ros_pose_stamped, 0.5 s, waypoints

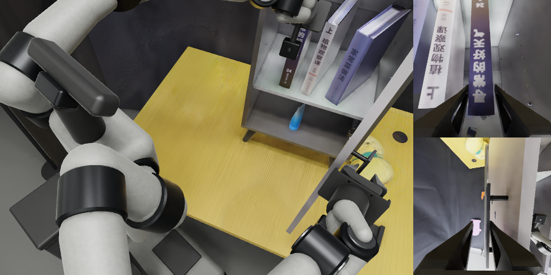R 308 -396 523, 94 6 -35, -7 100 0, 32. L 585 -68 572, 74 23 -63, -29 96 1, 49. Camera -106 -365 1064, 41 38 -83, 69 -73 1
right_pose: {position: {x: 0.3083, y: -0.3964, z: 0.5230}, orientation: {x: -0.027, y: 0.821, z: 0.019, w: 0.570}}
right_gripper: {position: 0.0322}
left_pose: {position: {x: 0.5854, y: -0.0681, z: 0.5720}, orientation: {x: -0.132, y: 0.893, z: 0.068, w: 0.424}}
left_gripper: {position: 0.0491}

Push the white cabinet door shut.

right_pose: {position: {x: 0.3082, y: -0.3964, z: 0.5229}, orientation: {x: -0.027, y: 0.821, z: 0.018, w: 0.570}}
right_gripper: {position: 0.0316}
left_pose: {position: {x: 0.5257, y: -0.0886, z: 0.5804}, orientation: {x: -0.130, y: 0.894, z: 0.063, w: 0.425}}
left_gripper: {position: 0.0499}
